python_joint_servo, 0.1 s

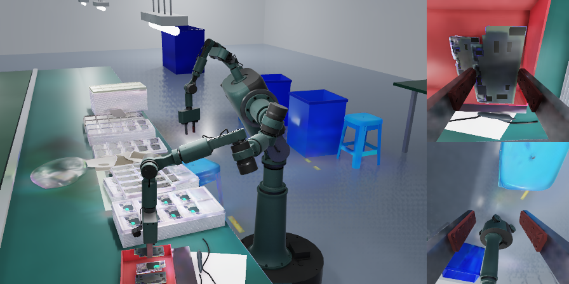R joints 74 25 77 108 105 -28 -113, 414 -614 44, -2 8 -100, -80 -60 -4, 55. L joints -47 31 41 -69 -108 68 -5, 675 672 78, 5 1 -100, 4 -100 -1, 49. Base. Head 11 62. Camera 641 1836 871, -14 -93 -34, -99 15 0
right.servo_j([1.291, 0.438, 1.346, 1.881, 1.825, -0.480, -1.973])
right.gripper.move(0.055)
left.servo_j([-0.826, 0.535, 0.709, -1.197, -1.878, 1.194, -0.090])
left.gripper.move(0.049)
base.move(0.000, 0.000, 0.000)
head.move(0.193, 1.082)

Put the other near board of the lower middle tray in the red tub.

right.gripper.move(0.054)
left.servo_j([-0.732, 0.559, 0.734, -1.162, -1.905, 1.100, -0.073])
left.gripper.move(0.007)
